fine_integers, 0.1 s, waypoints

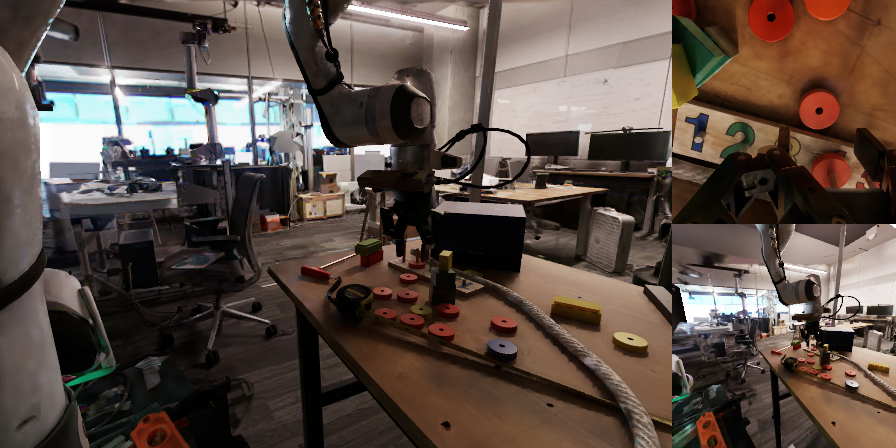R 612 105 56, 1 -2 -100, -12 99 -2, 48. Camera 65 -296 269, 64 74 -22, 76 -65 -2
61151,10454,5622,-1865,31320,-316,4779

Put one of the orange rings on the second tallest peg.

60285,10676,2822,634,31436,-5,4778
